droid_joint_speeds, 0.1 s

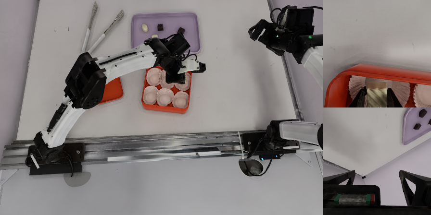R joints 1 71 53 -29 -7 32, 351 -371 184, 67 13 -73, 29 86 42, 90. L joints -57 139 117 -45 15 34, 270 -90 42, -2 -44 -90, -100 7 -1, 25. Camera -151 18 890, 34 -2 -94, -6 -100 0

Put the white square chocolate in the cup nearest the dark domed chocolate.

[0.00, 0.00, 0.00, 0.00, 0.00, 0.00, 0.00, 0.00, 0.02, 0.06, -0.07, 0.00, 0.01, 0.58]
